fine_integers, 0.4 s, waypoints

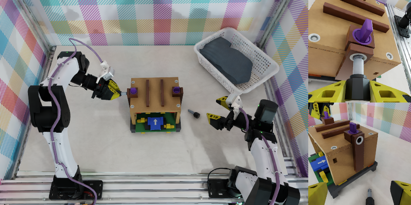R 261 -227 190, 59 78 -21, 80 -60 1, 68. L 346 150 174, -17 -87 -46, -93 -1 37, 24. Camera -159 -6 967, 50 1 -87, -1 -100 -1
26072,-22709,18965,-18691,-9381,-15092,6816,34605,14976,17413,16496,-13012,5890,2361

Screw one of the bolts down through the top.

26071,-22696,18955,-18698,-9384,-15076,6920,34785,14343,17507,16488,-13189,6137,0
